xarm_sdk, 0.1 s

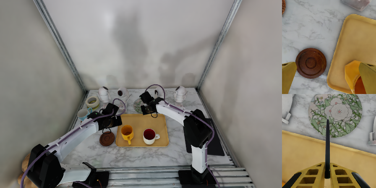R 402 -29 120, 47 17 -86, 25 -97 -5, 7. L 286 213 145, 46 11 -88, 26 -96 2, 92. Camera -116 -2 841, 69 1 -72, -1 -100 -2
right.set_servo_cartesian([402.0, -29.3, 119.9, -176.4, -29.9, 12.4])
right.set_gripper_position(63)
left.set_servo_cartesian([286.3, 213.1, 145.1, 179.0, -28.0, 15.7])
left.set_gripper_position(839)

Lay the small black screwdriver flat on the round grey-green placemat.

right.set_servo_cartesian([441.8, -22.2, 105.7, -177.2, -37.9, 12.8])
right.set_gripper_position(0)
left.set_servo_cartesian([276.3, 201.7, 147.0, 179.5, -28.1, 18.0])
left.set_gripper_position(850)
